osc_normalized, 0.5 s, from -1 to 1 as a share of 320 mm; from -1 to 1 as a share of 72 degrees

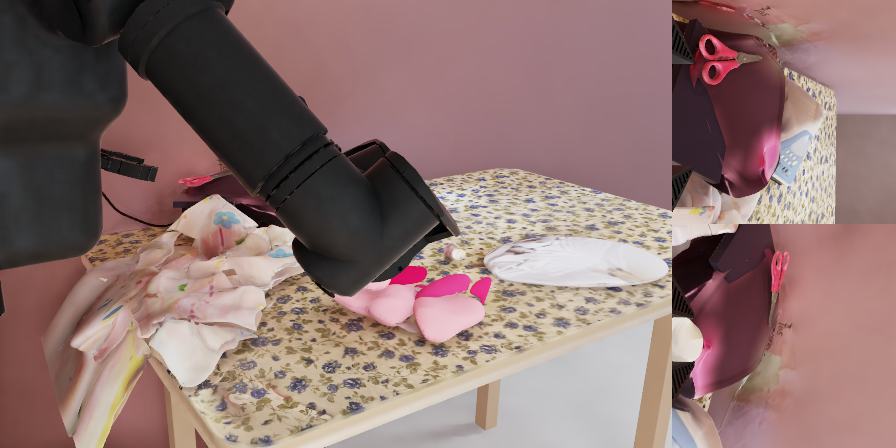R 432 89 159, 35 90 -27, 91 -25 34, 31. L 279 316 160, 92 -13 -37, -14 -99 -1, 72. Camera -278 -807 455, 64 70 -32, 74 -68 0

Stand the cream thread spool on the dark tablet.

[-0.018, 0.437, -0.036, 0.056, 0.181, 0.015, 1.00, 0.000, 0.000, 0.000, 0.000, 0.000, 0.000, -0.37]
